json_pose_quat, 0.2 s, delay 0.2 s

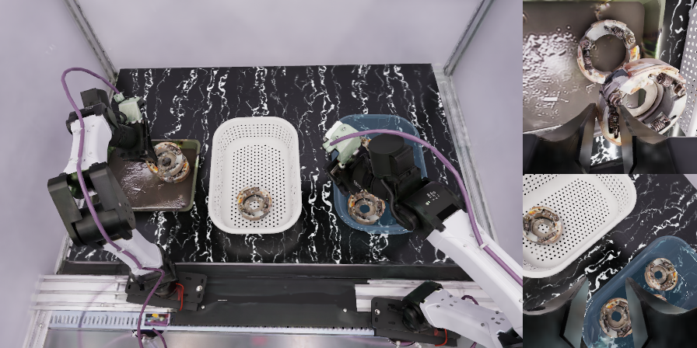R 252 -77 266, 60 63 -49, 79 -56 24, 41. L 304 402 130, 41 -21 -89, 9 -96 27, 25. Camera -161 -2 973, 47 10 -88, 13 -99 -4
{"right": {"position": [0.252, -0.077, 0.266], "rotation": [0.131, -0.737, -0.449, -0.488], "gripper": 0.041}, "left": {"position": [0.304, 0.402, 0.130], "rotation": [0.126, 0.968, 0.073, 0.203], "gripper": 0.025}}

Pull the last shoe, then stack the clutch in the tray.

{"left": {"position": [0.301, 0.404, 0.102], "rotation": [0.134, 0.969, 0.105, 0.176], "gripper": 0.000}}
